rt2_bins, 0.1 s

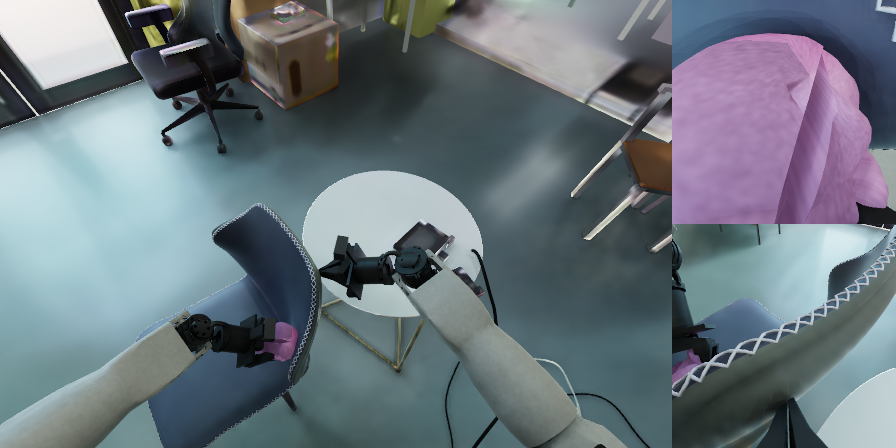R 518 87 786, 18 89 -43, 98 -20 0, 1. L 398 193 642, 7 -73 -68, -100 -7 -3, 51. Base. Camera 160 58 1455, 59 0 -80, 0 -100 0

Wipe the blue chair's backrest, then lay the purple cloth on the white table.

0 128 128 128 128 128 128 249 128 130 127 128 128 129 128 128 128 128
